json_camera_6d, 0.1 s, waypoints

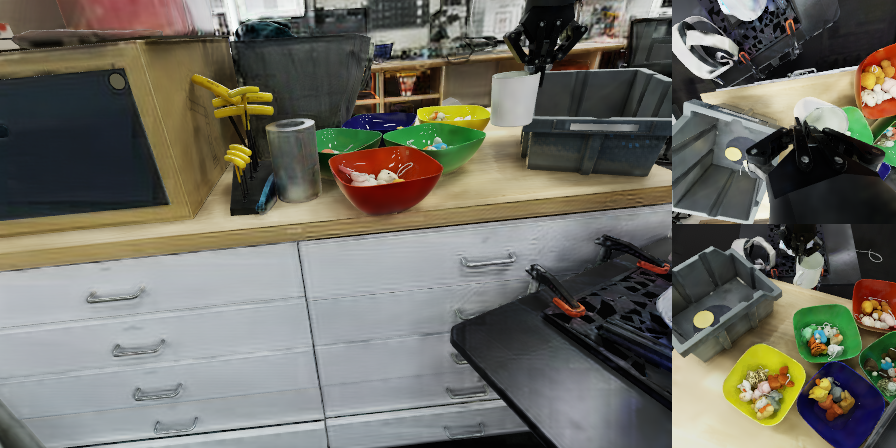R 366 -263 630, 8 88 47, -99 3 12, 6. Camera 312, -8 -87 -48
{"arm": {"position": [0.366, -0.263, 0.630], "rotation": [-0.093, 0.477, -0.874, -0.992, 0.028, 0.121], "gripper": 0.006}}

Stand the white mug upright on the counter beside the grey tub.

{"arm": {"position": [0.355, -0.197, 0.647], "rotation": [-0.175, 0.494, -0.852, -0.982, -0.020, 0.190], "gripper": 0.000}}
